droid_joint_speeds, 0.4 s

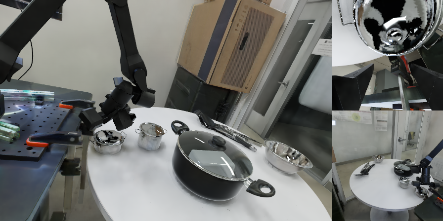R joints 12 123 59 -41 -24 56, 248 126 62, -31 35 -89, -73 -68 -1, 68. Camera 172 -444 391, 46 81 -36, 88 -38 27

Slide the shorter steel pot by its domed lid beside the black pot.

[-0.02, 0.12, 0.02, 0.08, 0.01, -0.02, 0.21]
